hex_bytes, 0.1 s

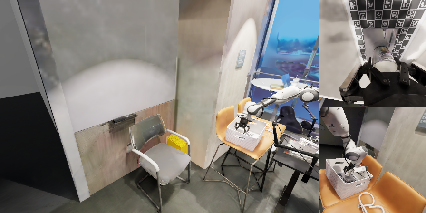R 849 970 1405, -28 91 -29, 72 -1 -69, 69. Camera 990, 0 42 91, 100 0 0

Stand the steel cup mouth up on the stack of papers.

8127FD82A800800800A72
